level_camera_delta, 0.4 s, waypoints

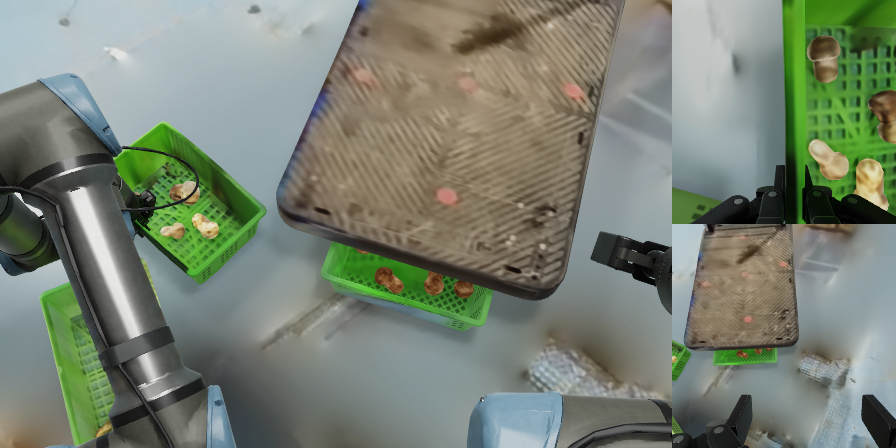R 308 633 288, 17 86 48, 94 1 -35, 88. L -411 1393 725, 10 99 11, 68 -15 71, 13. Camera 1484, 0 88 47, 100 0 0

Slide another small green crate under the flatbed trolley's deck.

L501485500500500500487
